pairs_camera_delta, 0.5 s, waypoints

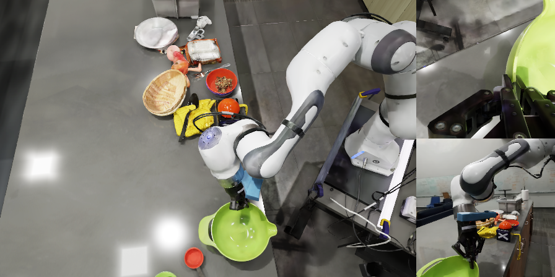R 127 220 935, 36 65 67, -35 76 -55, 5. Camera 1033, 0 -45 -89

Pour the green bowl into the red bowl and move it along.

position x=-12 y=+15 z=+15 rotation rx=-0.3 ry=+0.0 rz=+1.8 grip=-4
